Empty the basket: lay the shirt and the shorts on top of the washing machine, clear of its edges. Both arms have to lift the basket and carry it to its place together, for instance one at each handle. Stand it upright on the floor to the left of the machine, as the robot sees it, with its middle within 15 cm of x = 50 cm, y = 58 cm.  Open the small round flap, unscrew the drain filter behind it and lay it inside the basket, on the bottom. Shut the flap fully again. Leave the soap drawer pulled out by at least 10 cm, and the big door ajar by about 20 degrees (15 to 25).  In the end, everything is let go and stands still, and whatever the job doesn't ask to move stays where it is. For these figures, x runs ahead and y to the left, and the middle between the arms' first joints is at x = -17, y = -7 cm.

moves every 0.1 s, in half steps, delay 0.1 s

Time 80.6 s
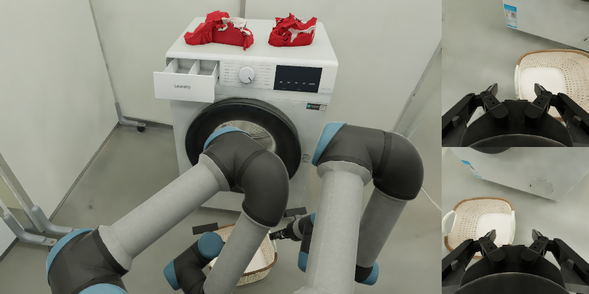C539 R559754408470587538594519529085 L484753392491589544598500520085

R482526513500498500474 L499528514500498500472
R479534516 L497536517
R479534516500498500484 L497538517498498500483
R479538516500498500475 L495538517498498500477
R480540516500498500477 L495540517498500500479
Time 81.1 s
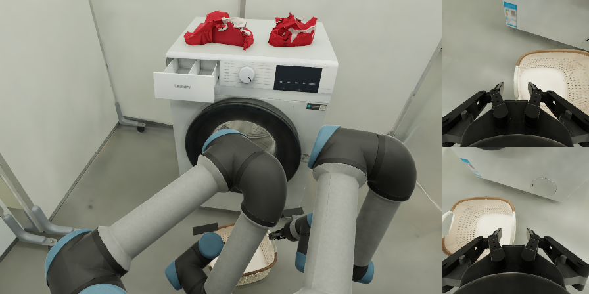C539 R557757410470587538593519530059 L484756394490589544598500521056

R481542518500500500477 L493540518500500500479
R483540517500500500477 L493540516500500500479
R484540515500500500487 L493538516500500500490
R488532512 L494530513
R491522508500500500490 L496522509500500500490
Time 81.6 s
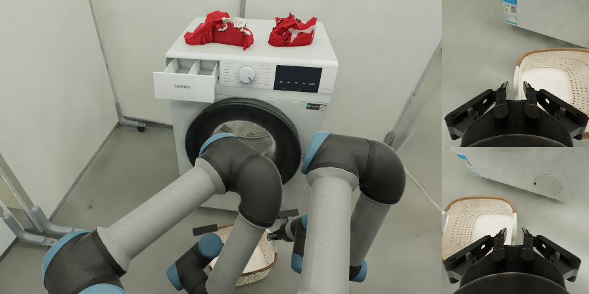C539 R554763413470587538593519530036 L484762397490589544598500521036

R495512505500500500490 L497514505500500500490
R498506502500500500484 L498508502500500500484
R498502500500500500484 L498504500500500500484
R500502500500500500485 L498504500500500500486
R500500500500500500489 L498502500500500500489
